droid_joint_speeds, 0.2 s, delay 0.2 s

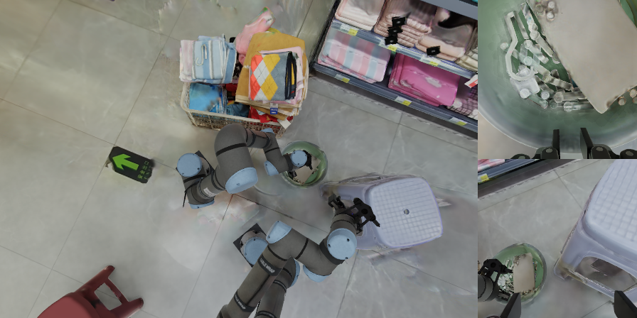R joints -71 -52 -111 -77 83 15, 373 -301 637, 52 3 -85, 3 -100 -2, 88. L joints -110 -117 -123 -30 90 -2, 413 -46 133, 0 0 -100, -32 -95 0, 23. Camera 52 -56 1709, 11 14 -98, 78 -63 0

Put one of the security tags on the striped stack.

[0.00, 0.00, 0.00, 0.00, 0.00, 0.00, 0.00, 0.00, 0.02, -0.01, -0.01, 0.00, 0.00, 0.73]
